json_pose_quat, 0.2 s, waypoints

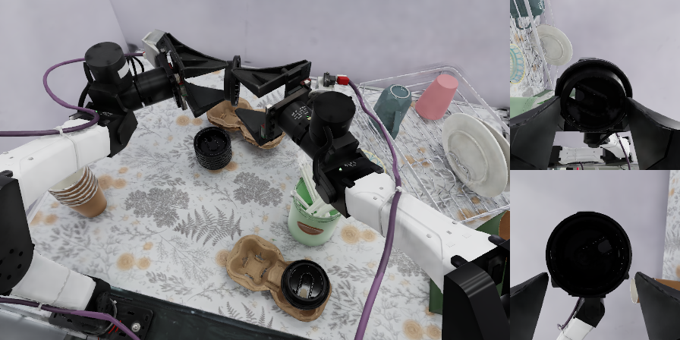R 385 102 301, 64 77 0, 0 0 -100, 92. L 407 148 303, 64 -77 0, 0 0 100, 70. Camera -31 -23 750, 51 13 -85, 24 -97 0
{"right": {"position": [0.385, 0.102, 0.301], "rotation": [0.664, -0.667, 0.240, -0.239], "gripper": 0.092}, "left": {"position": [0.407, 0.148, 0.303], "rotation": [0.664, 0.664, 0.243, 0.242], "gripper": 0.070}}

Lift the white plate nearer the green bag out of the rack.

{"right": {"position": [0.375, 0.075, 0.332], "rotation": [0.648, -0.682, 0.219, -0.260]}, "left": {"position": [0.402, 0.176, 0.300], "rotation": [0.648, 0.680, 0.239, 0.245], "gripper": 0.068}}
